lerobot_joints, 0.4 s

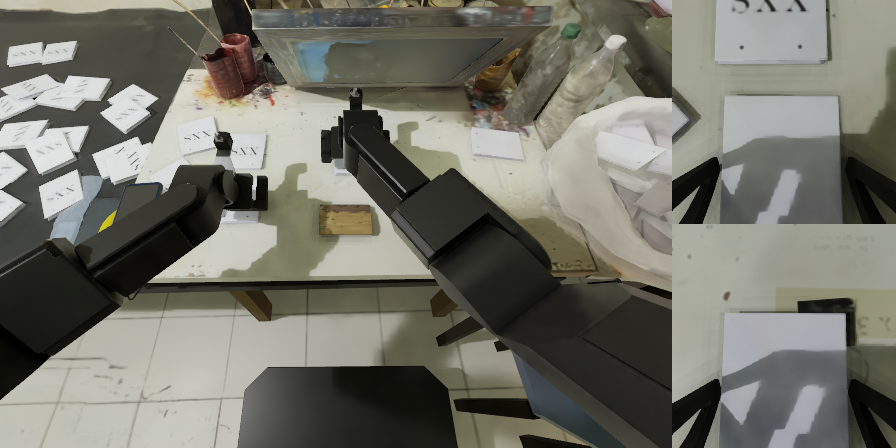R joints -40 -7 36 -51 -19 -32 59, 703 -16 14, 47 0 -88, 0 -100 0, 97. L joints 29 -35 -53 93 47 43 -57, 584 229 15, 48 0 -88, 0 -100 -1, 99. Torso joints 78. Base. Camera 219 26 527, 50 0 -86, -1 -100 0
{"right_j1.pos": -40.4, "right_j2.pos": -7.0, "right_j3.pos": 36.5, "right_j4.pos": -50.6, "right_j5.pos": -19.3, "right_j6.pos": -32.0, "right_j7.pos": 59.4, "right_grip.pos": 97, "left_j1.pos": 28.9, "left_j2.pos": -34.5, "left_j3.pos": -52.8, "left_j4.pos": 92.7, "left_j5.pos": 46.6, "left_j6.pos": 42.9, "left_j7.pos": -56.5, "left_grip.pos": 99, "t1.pos": 78.0, "forward.pos": 0.0, "left.pos": 0.0, "turn_left.pos": 0.0}

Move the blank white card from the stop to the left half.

{"right_j1.pos": -40.4, "right_j2.pos": -7.0, "right_j3.pos": 36.5, "right_j4.pos": -50.8, "right_j5.pos": -19.2, "right_j6.pos": -32.5, "right_j7.pos": 60.3, "right_grip.pos": 100, "left_j1.pos": 28.7, "left_j2.pos": -34.5, "left_j3.pos": -52.5, "left_j4.pos": 92.8, "left_j5.pos": 46.6, "left_j6.pos": 43.1, "left_j7.pos": -57.9, "left_grip.pos": 100, "t1.pos": 78.0, "forward.pos": 0.0, "left.pos": 0.0, "turn_left.pos": 0.0}
